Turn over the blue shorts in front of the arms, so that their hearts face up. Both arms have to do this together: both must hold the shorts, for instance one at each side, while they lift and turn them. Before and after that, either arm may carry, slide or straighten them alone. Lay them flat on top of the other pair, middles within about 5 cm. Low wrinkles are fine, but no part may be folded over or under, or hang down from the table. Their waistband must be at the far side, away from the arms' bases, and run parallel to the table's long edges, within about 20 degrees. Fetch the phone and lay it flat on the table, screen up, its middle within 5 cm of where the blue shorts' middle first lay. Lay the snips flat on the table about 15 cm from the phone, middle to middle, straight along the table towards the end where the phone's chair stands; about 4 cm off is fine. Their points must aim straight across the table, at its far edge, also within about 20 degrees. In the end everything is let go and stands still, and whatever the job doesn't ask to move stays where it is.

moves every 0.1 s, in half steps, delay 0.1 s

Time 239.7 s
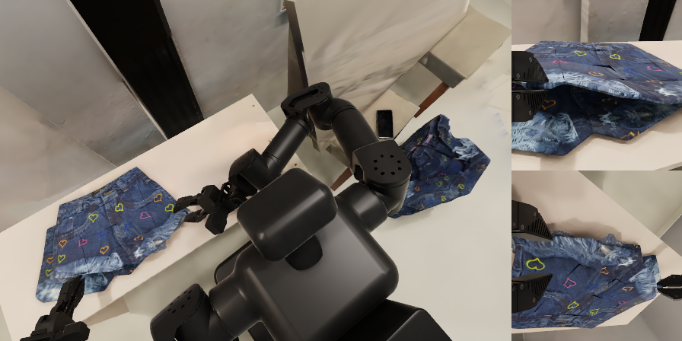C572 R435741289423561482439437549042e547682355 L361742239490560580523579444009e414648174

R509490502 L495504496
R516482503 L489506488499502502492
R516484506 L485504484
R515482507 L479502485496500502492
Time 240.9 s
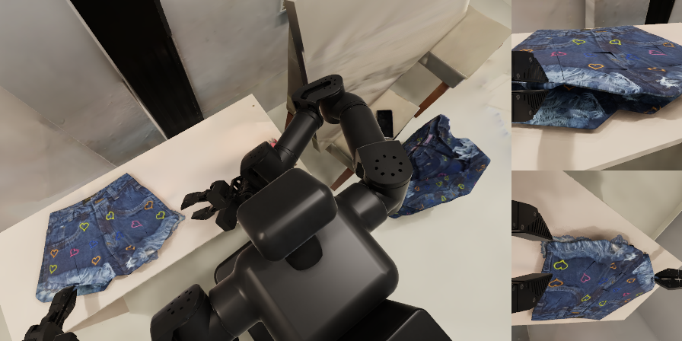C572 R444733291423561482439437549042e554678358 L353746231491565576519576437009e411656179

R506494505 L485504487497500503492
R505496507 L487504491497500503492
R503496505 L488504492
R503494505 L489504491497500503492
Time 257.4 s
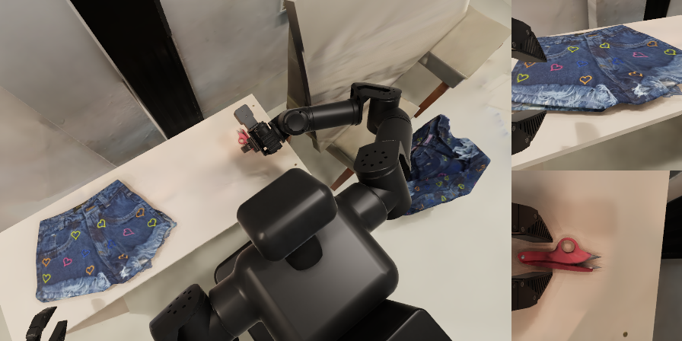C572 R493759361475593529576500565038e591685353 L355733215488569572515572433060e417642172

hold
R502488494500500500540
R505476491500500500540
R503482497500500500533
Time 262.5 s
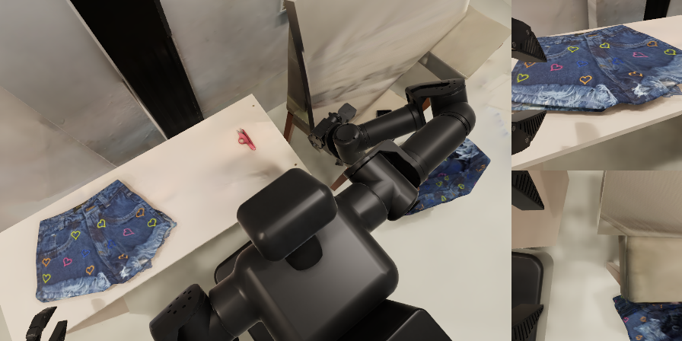C572 R570767354519598506570491429108e622662342 L355733215488569572515572433060e417642172

R604610566516506487500e500528494
R620610566519504487500e498528493
R634604565519500487500e499528492
R646594560520494486500e499528492
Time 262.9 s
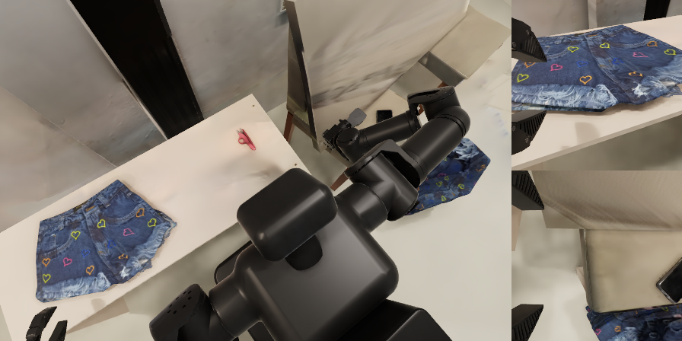C572 R591790369525595519567497426108e622667340 L355733215488569572515572433060e417642172

R657580554520492483500e498528490
R659566545517488483500e498528490
R650548550519484484500e498526490
R642534544516482485500e497524492
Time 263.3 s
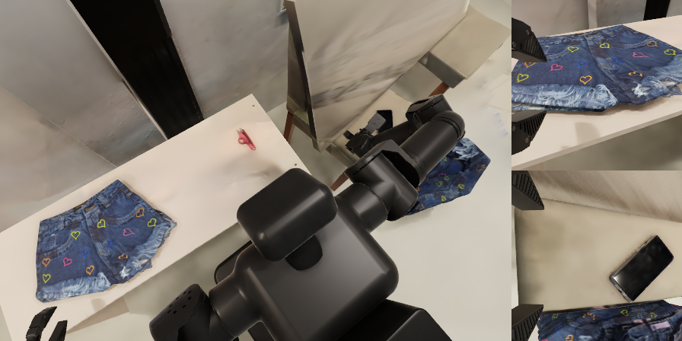C572 R622805381532588536573501432108e622672338 L355733215488569572515572433060e417642172

R623522538515480486500e495522493
R608508538513480488500e495520493
R587502533509482489500e498516493
R569496528508484491500e498512496
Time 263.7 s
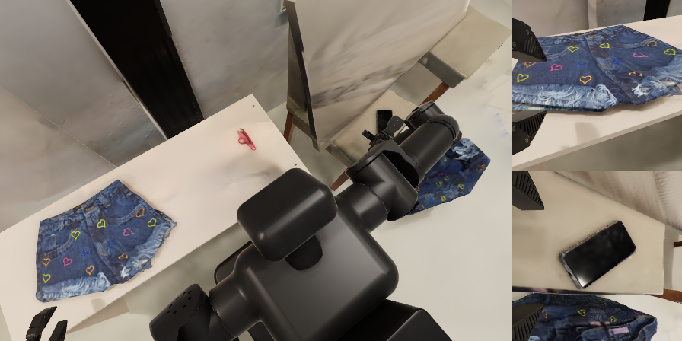C572 R645809390533581549582501443108e621676337 L355733215488569572515572433060e417642172

R547496519505488494500e498510496
R528500508501494496500e498506499
R509500505e498502499
hold
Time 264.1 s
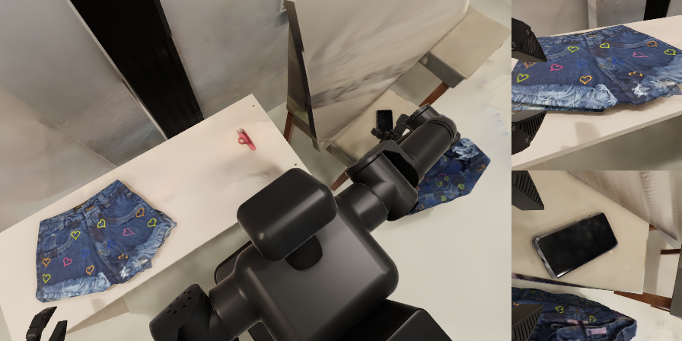C572 R654808394532578554586500449108e621678336 L355733215488569572515572433060e417642172

R496502502
hold
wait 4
R503508505502496501500
R505516512502492501500
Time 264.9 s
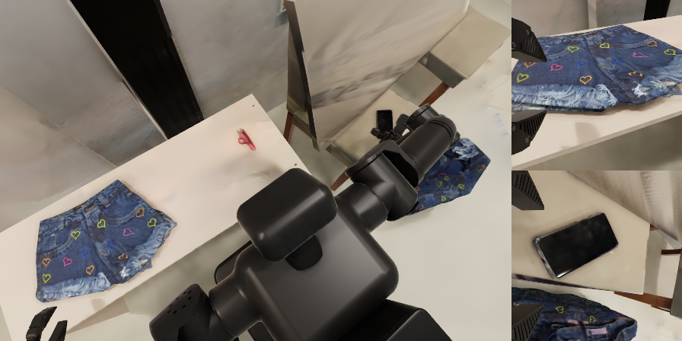C572 R654808394531578555587500450108e621679336 L355733215488569572515572433060e417642172

R509520513502490501500
R511520515502488501500
R514520512500490500500
R511518512500490500500
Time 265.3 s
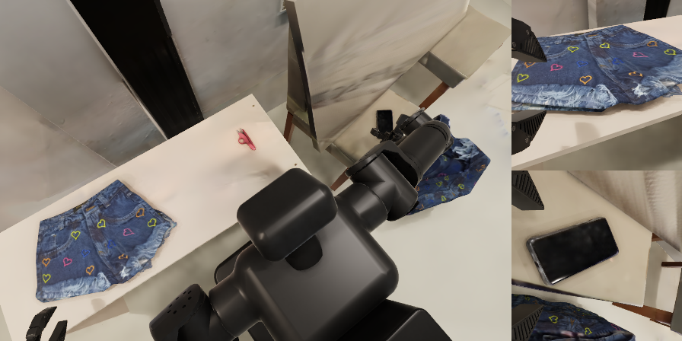C572 R655812397526577558590502457108e619683334 L355733215488569572515572433060e417642172

R508514512502492501500
R508514509502494501494
R508514509500496500494
R506512508500498500495
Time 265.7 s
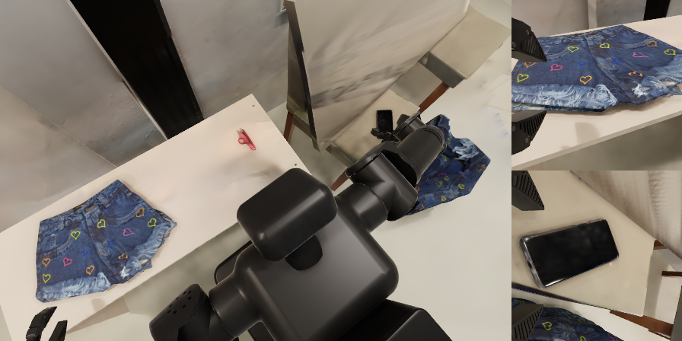C572 R656816400522577559592503462105e617689332 L355733215488569572515572433060e417642172

R505510510
R503510508500498500500
R503508508502496501500
R503506508
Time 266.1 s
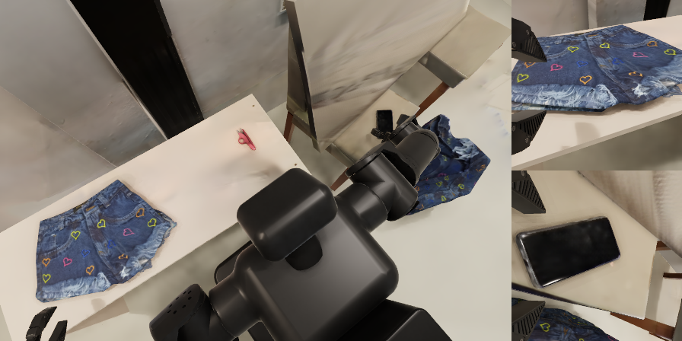C572 R657818402521577560593504463102e615692331 L355733215488569572515572433060e417642172

R505508504
R503508505
R503506505500498500500
R503504505
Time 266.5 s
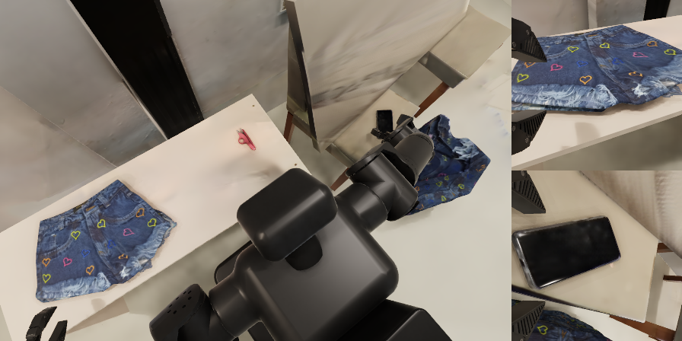C572 R657819403519577560593504465102e613696330 L355733215488569572515572433060e417642172

R502502504
R500504503
R500504503
R499504504
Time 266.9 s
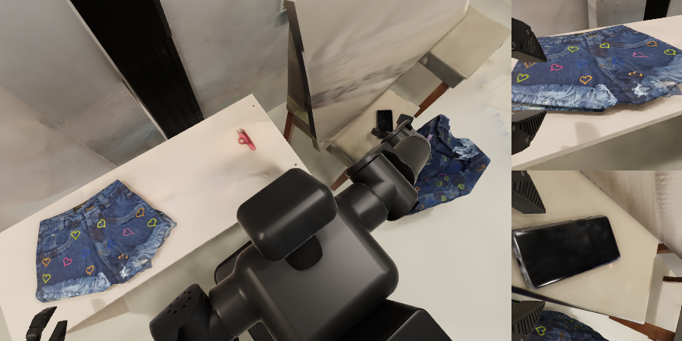C572 R658820403519577560594504465102e612698329 L355733215488569572515572433060e417642172

R500502506
R500502506
R500502506
R498504506
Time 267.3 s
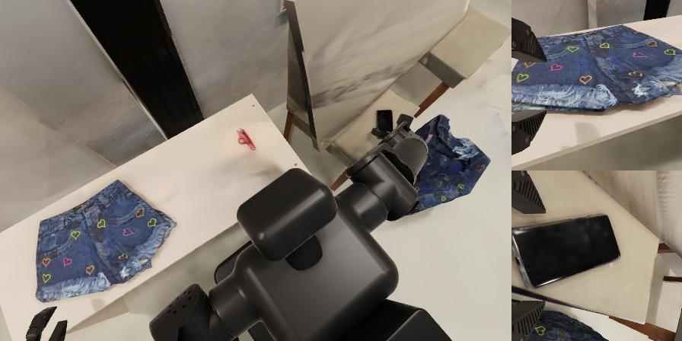C572 R658821404520577560594504465102e610700328 L355733215488569572515572433060e417642172

R498504506
R498502506
R499502507502498501500
R499502507e478528483
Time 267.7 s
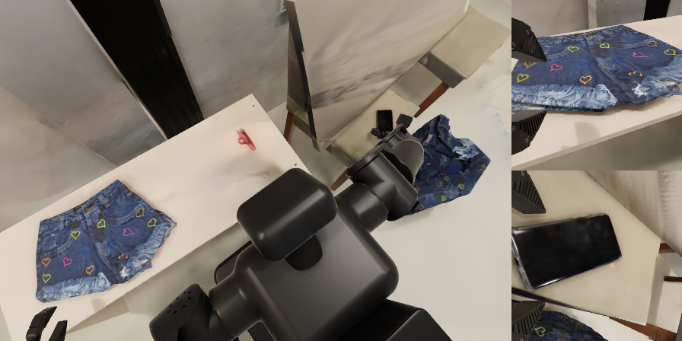C572 R658822404519577560594504465102e608703326 L355733215488569572515572433060e417642172

R502502504
R503500503501500498468
R502498501501500498468
R500500500500500500473e507492504
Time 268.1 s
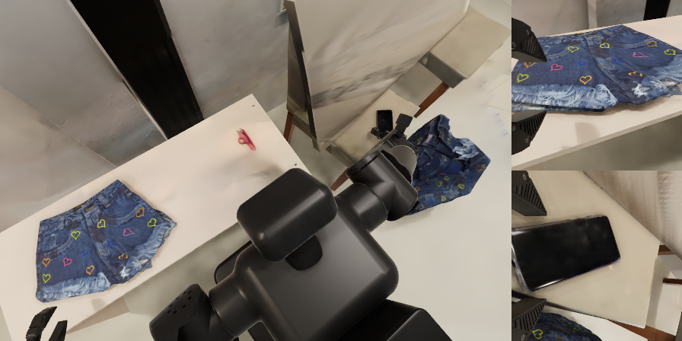C572 R658822405519577561594504466091e604707324 L355733215488569572515572433060e417642172

R500500500500500500486e509492505
R496500502498498499486
R497500500499500502486
Re501502496
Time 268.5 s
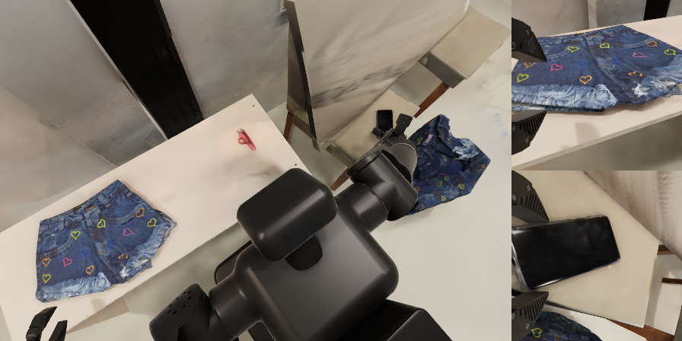C572 R658822405519577561594503466085e605706325 L355733215488569572515572433060e417642172

Re498506493
R505500497e497506495
R507500495
R511502491
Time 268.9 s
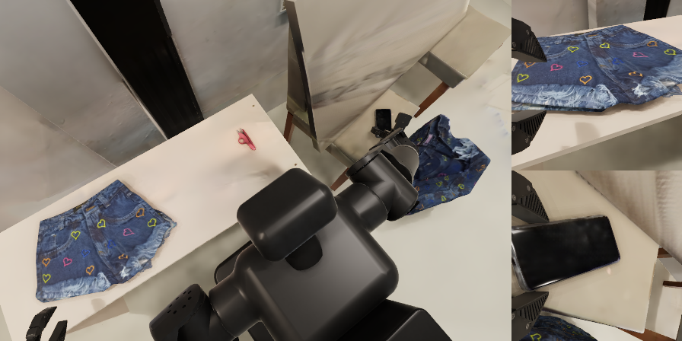C572 R657822406518577561594505466085e605706324 L355733215488569572515572433060e417642172

R513502488
R512502489
R509502492
R505500497
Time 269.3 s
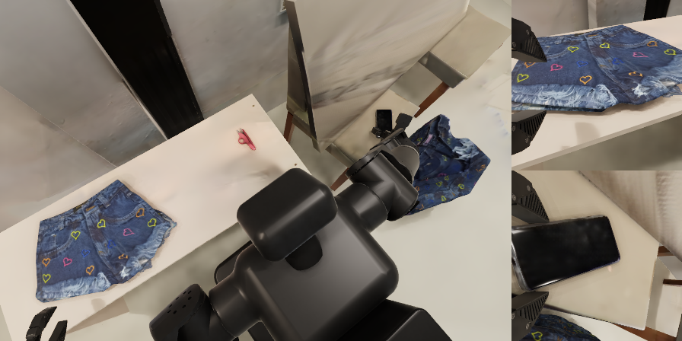C572 R658822406518577561594504466085e605706324 L355733215488569572515572433060e417642172

hold
hold
hold
hold
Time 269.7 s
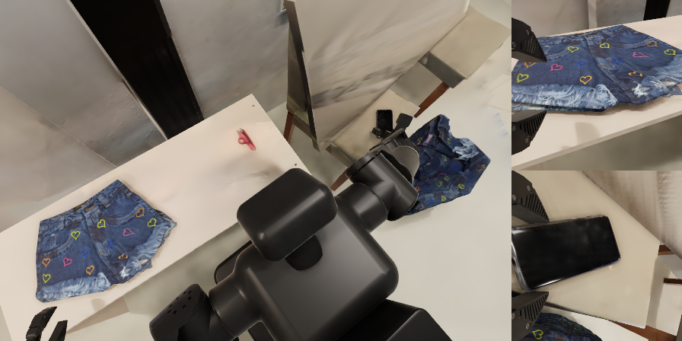C572 R658822405519577561594504466085e606706324 L355733215488569572515572433060e417642172

R492500491
R483500483
R482502481
R482502481
R480500480
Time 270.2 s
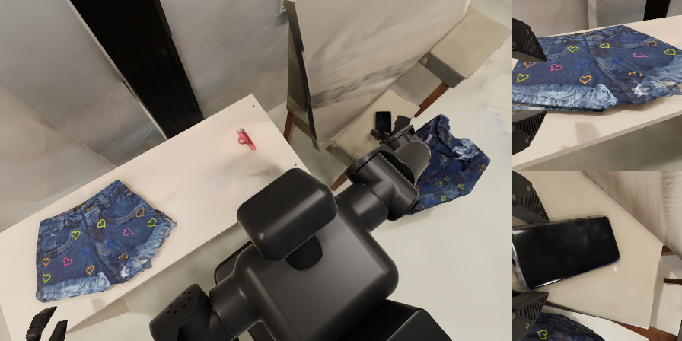C572 R656822402519577561594504466084e612700326 L355733215488569572515572433060e417642172

R477500478
R479500479
R480500480
R489500488
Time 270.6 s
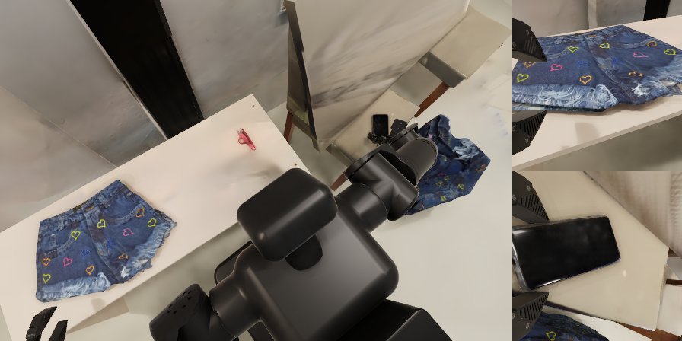C572 R652822398519577560594504466084e615696327 L355733215488569572515572433060e417642172

R491500489
R486500488
R485500487
R486498488
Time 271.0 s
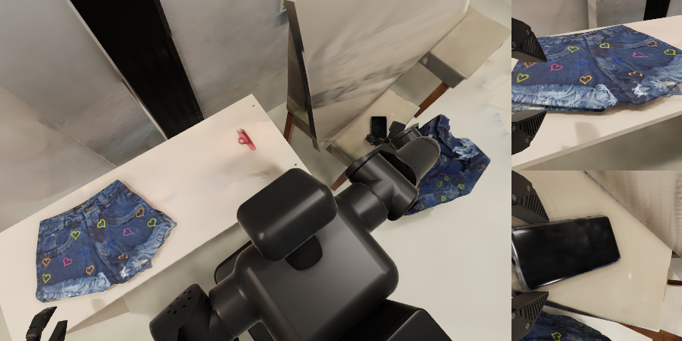C572 R649822396519577560594504466084e617694327 L355733215488569572515572433060e417642172

R489498488
R492498491
R494498492
R492498493
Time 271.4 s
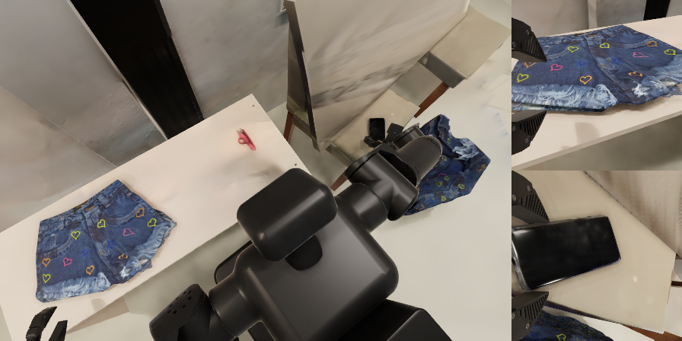C572 R647822393519578560594504466084e618693327 L355733215488569572515572433060e417642172

R494498495
R495498496
R497498497
R497498497
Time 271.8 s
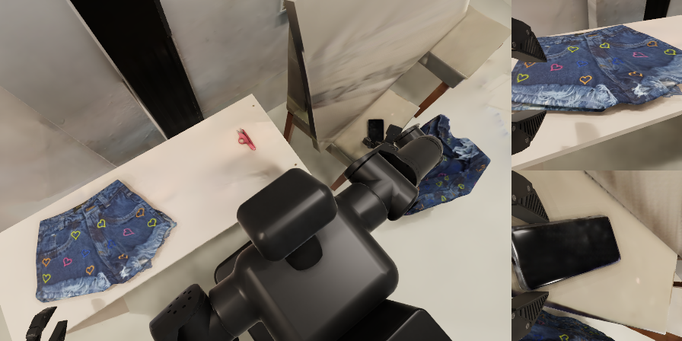C572 R645822392519578560594504466084e618693327 L355733215488569572515572433060e417642172

R498498496
R498498496
R497498497
R497498497
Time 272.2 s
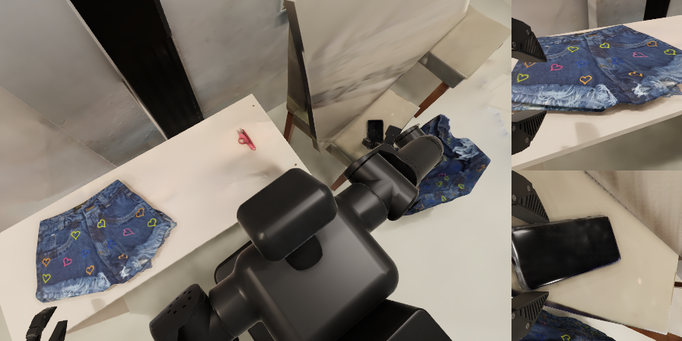C572 R645822391519578560594504466084e618693327 L355733215488569572515572433060e417642172

hold
R498498499
R497498497
R497498497
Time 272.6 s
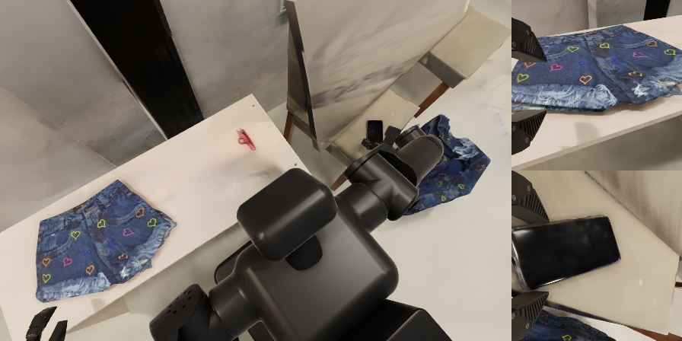C572 R644822390519578560594504466084e618693327 L355733215488569572515572433060e417642172

R498498499
R498498499
R497498497
R497498497
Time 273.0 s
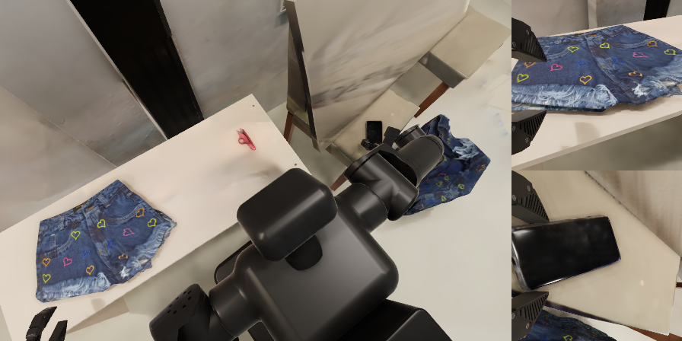C572 R643822390519578560594504466084e618692327 L355733215488569572515572433060e417642172

R498498499
R500498500501500498524
R502498501501500498524
R500498500502500501520
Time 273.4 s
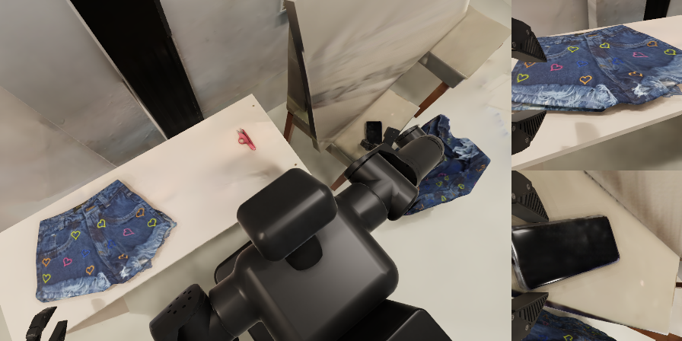C572 R643822389519577561594504466092e618692327 L355733215488569572515572433060e417642172

R500500500502500501510
hold
hold
hold
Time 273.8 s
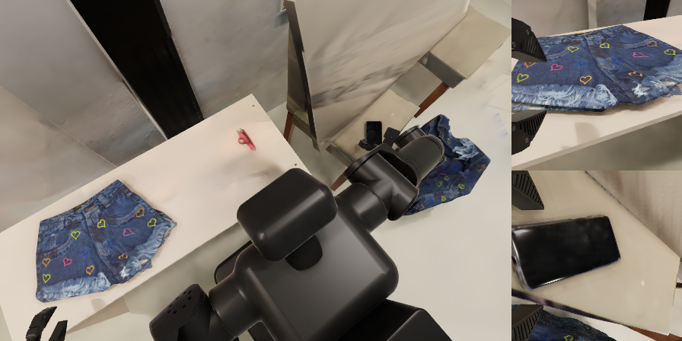C572 R643822389519577561594504466108e619692327 L355733215488569572515572433060e417642172

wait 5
R499500504497496500500
R501498508494494500500
R502494523489488501500
R501494533487482502500
R504490530493488502500
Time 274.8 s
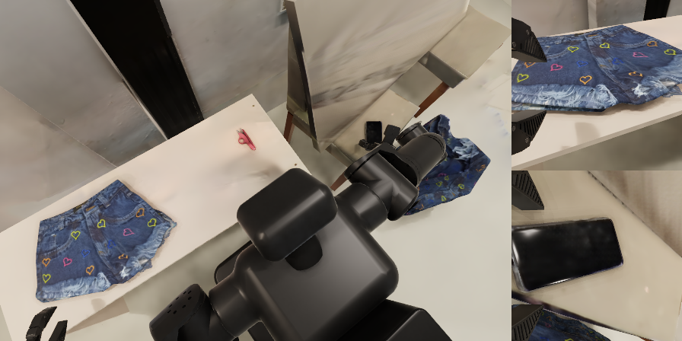C572 R642822391514581557596504472108e619690329 L355733215488569572515572433060e417642172

R503494524492488501500
R498496527486484501500
R504490532490488499500
R502494534493488502494
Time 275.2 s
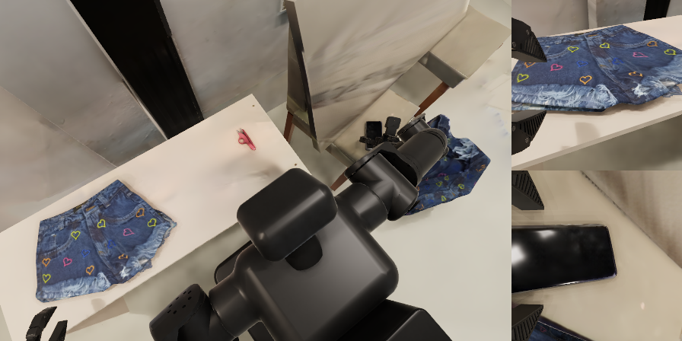C572 R643822395508586551598503481108e619688331 L355733215488569572515572433060e417642172

R499504528490486502494
R503502527493490499495
R500504524
R500508518497496500500
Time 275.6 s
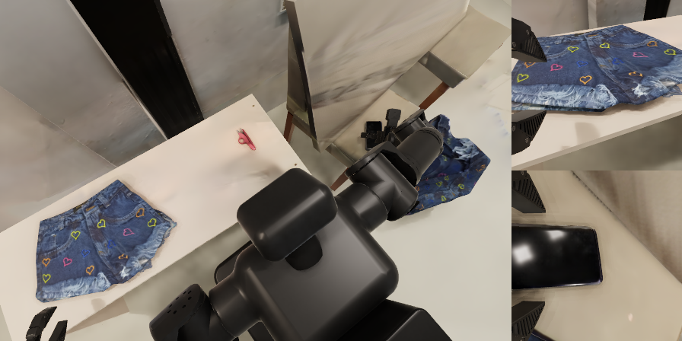C572 R643822400503588546599503488102e616689333 L355733215488569572515572433060e417642172

R496506510499498502460
R499500507500500500460
R499500502500500500465
R495504496499500502480
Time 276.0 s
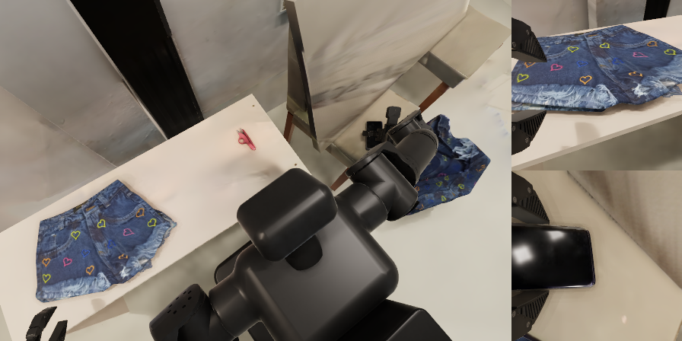C572 R644822403503589546599503489082e614692333 L355733215488569572515572433060e417642172

R494506495499498502481
R494506495497498500481
R494504495497500500481
R494492492
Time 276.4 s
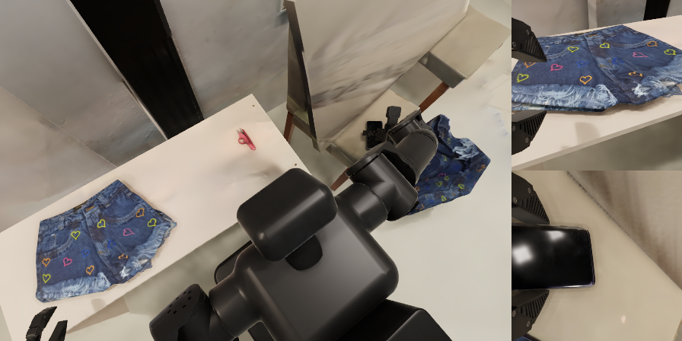C572 R644822403503589546599503489081e614691333 L355733215488569572515572433060e417642172

R494482489
R501472490
R507470498
R507472498
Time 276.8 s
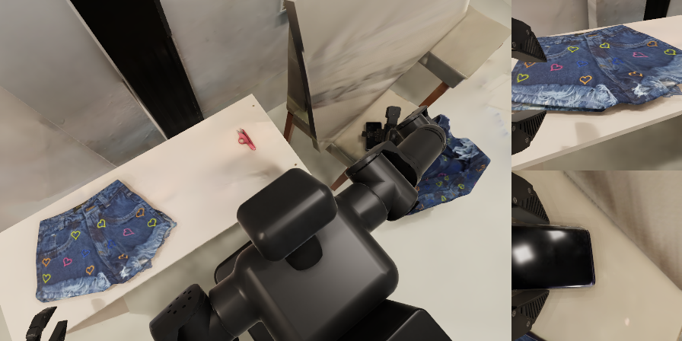C572 R642820401502589545599504489081e618686334 L355733215488569572515572433060e417642172

R505470497
R505466497
R506472500
R506484500
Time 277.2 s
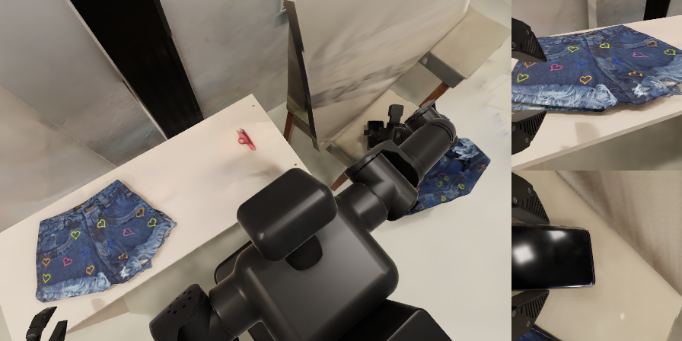C572 R642814399502589545599504489081e621679336 L355733215488569572515572433060e417642172

R506492502
R507496504
R506496505
R505496504
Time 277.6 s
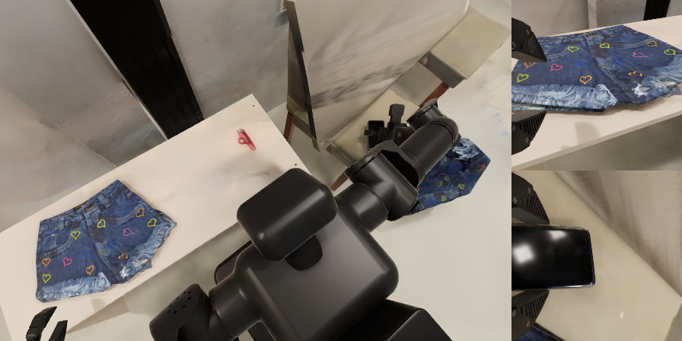C572 R642813399502589545599504489081e622677336 L355733215488569572515572433060e417642172

R505496504
R503496503
R503496503
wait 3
R500502497e500500500
R497504495497502497490e499498502
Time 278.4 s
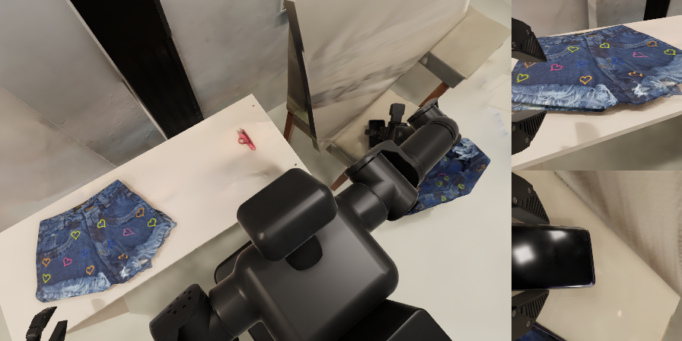C572 R643813400502589545599503489081e622677336 L355733215488569572515572433060e417642172

R492508485494504495490e498496506
R482510481491504492490e495492509
R480510475488504490490e495490512
R478508468485504487490e494486513
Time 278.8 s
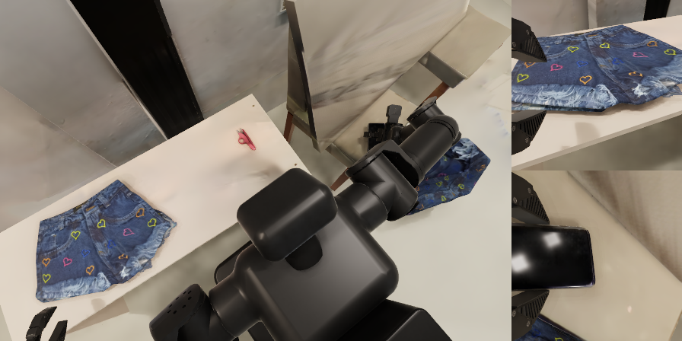C572 R642815395509591540599497485081e621676337 L355733215488569572515572433060e417642172

R479504460482506484490e494484513
R477498453482506481490e495482515
R478492449480504480490e495480515
R479484442479502479490e497478513
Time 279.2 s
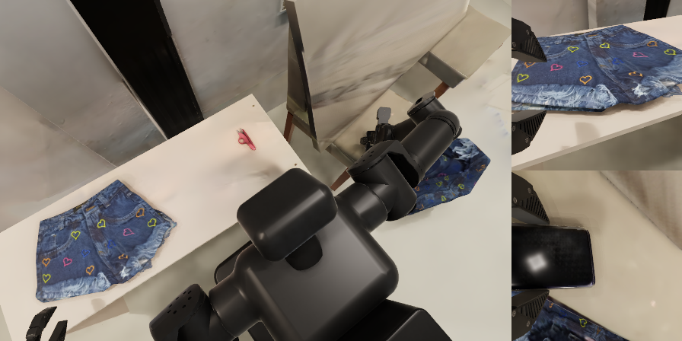C572 R640815385524593526596480482081e620673340 L355733215488569572515572433060e417642172

R483472440478500476490e498478511
R484464436478500473490e499476510
R486456437480498475490e501478508
R486450437480496475490e503478505
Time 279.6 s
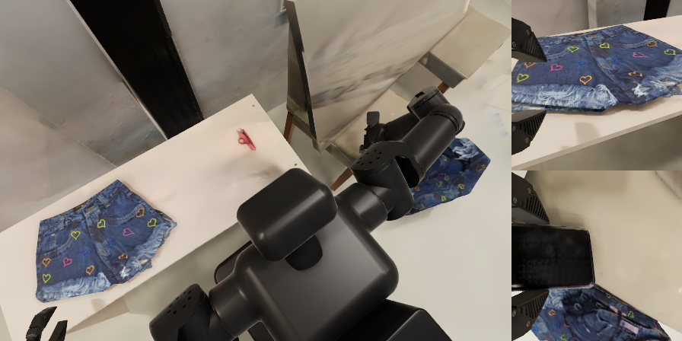C572 R639809371543590511590459486081e620668342 L355733215488569572515572433060e417642172

R491442440481494473490e503480503
R489440446483492474490e503482503
R489438451484492476490e504484501
R487438457486492477490e504486498
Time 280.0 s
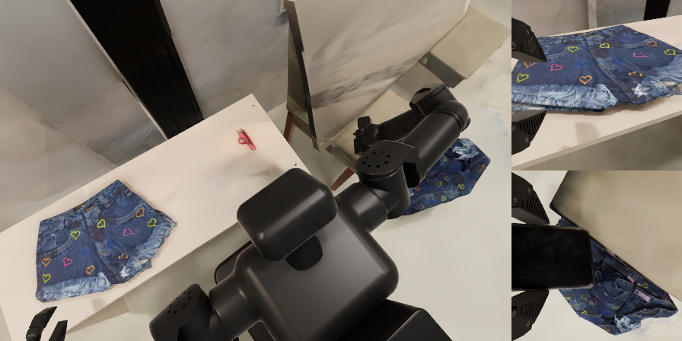C572 R639796358561579501579439496081e621664342 L355733215488569572515572433060e417642172

R487440463487490478490e504486498
R489444470489490482490e504488498
R491452477491492487490e505490497
R490460484494494489490e504492498
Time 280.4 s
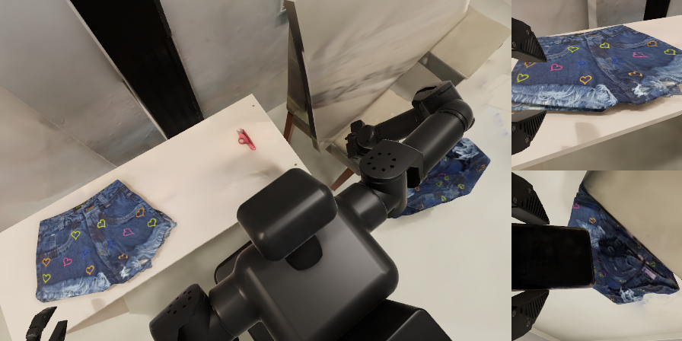C572 R638784350573568498568427506081e622662342 L355733215488569572515572433060e417642172

R491472489497494492490e501496498
R494484495498496496490e500498500
R497494497e499498502
hold
